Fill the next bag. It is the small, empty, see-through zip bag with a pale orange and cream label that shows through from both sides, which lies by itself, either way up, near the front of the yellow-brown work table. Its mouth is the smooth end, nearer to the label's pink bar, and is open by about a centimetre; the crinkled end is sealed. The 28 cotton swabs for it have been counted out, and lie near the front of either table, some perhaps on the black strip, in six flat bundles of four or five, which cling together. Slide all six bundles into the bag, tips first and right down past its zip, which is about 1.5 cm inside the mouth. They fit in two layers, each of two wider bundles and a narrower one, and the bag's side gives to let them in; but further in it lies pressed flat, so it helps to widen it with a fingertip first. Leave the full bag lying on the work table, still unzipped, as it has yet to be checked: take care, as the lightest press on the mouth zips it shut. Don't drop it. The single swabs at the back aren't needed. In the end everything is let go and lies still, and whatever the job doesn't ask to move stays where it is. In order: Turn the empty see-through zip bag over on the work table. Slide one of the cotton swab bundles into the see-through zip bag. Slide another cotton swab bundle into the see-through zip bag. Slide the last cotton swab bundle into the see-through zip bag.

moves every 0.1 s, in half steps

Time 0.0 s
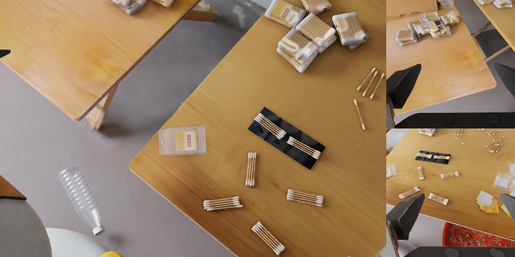C568 R545703274533560573591501459099e450655161 L416702381567556549559500419099e323657266

L515508493498504501480
L530516486498506504480
L562530471495514507485
L590542458494520508495e473512586
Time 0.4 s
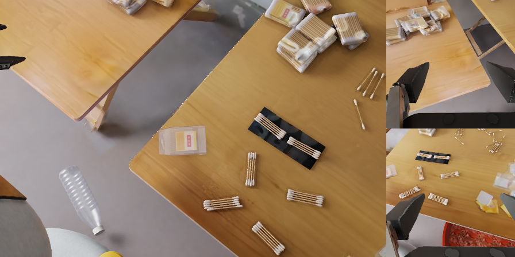C568 R545703274533560573591501459099e450655161 L424707377567560543553500415080e322659273

L605548451493524511500e475518610
L609554443492526512500
L610552447495526512500
L611554449495526512500
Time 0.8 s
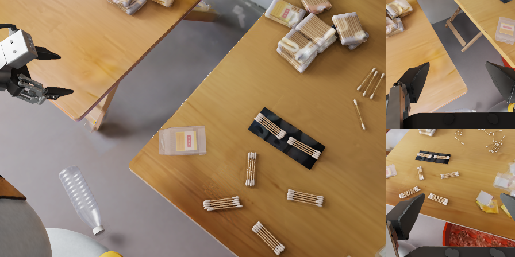C568 R545703274533560573591501459099e450655161 L447719366568568527537500407079e321665298

L609554450495524512500e510484732
L604558449496526517500e537466756
L598562449498526520500
L604558452499526517500
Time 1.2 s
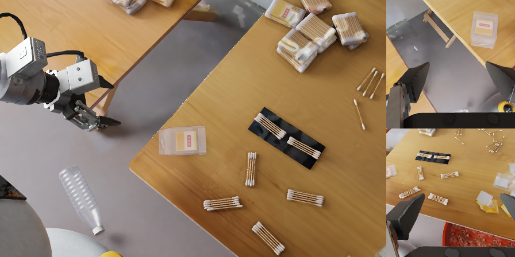C568 R545703274533560573591501459099e450655161 L469729354564576513521499402079e332664342

L602560453500526516500e637494659
L598558462502524514500e648492632
L570542475502518512500
L545526491502510509500
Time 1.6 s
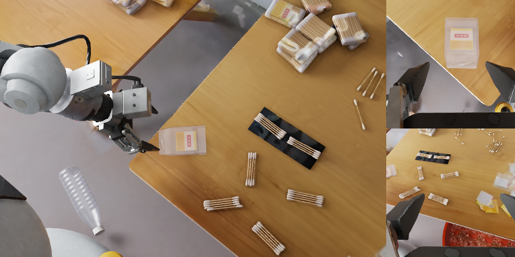C568 R545703274533560573591501459099e450655161 L486739346558581504506500400079e356664364

L519514497e535494523
L505504503
L498502504
hold
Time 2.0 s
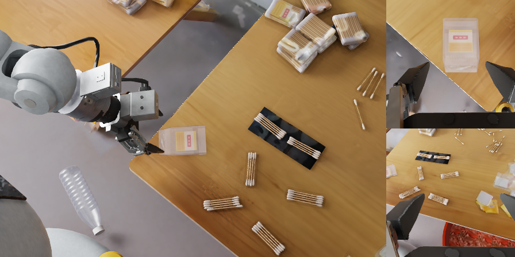C568 R545703274533560573591501459099e450655161 L487740346557582503505500400079e360663367

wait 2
L504506499
L507510496
L515520493e526494515
L520526493e534490521
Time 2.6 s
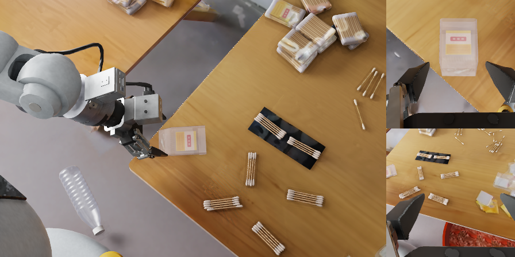C568 R545703274533560573591501459099e450655161 L490743345557582503506500400079e363663368

L517528499
L514526501
L510520502
L507512499e522480520
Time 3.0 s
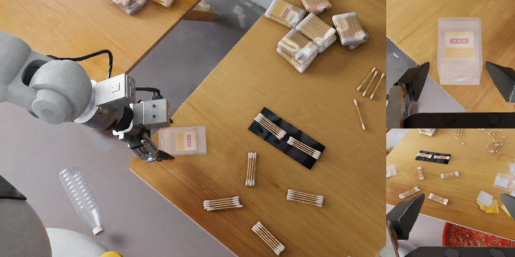C568 R545703274533560573591501459099e450655161 L492747345557582503506500400079e367664369

L504506499502502499476e518476521
L503500503503502500476
L499502498500500500483
L497504500500500500494
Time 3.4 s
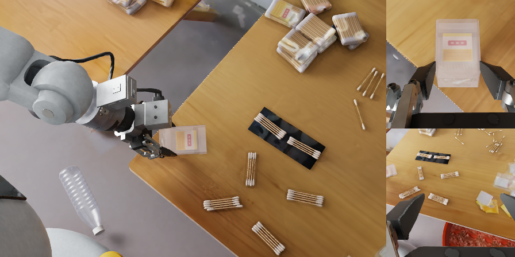C568 R545703274533560573591501459099e450655161 L493747345558581503505500400061e369661372

L497504500500500500494
L496504501501500502494
L497504500501500502504
L497504500
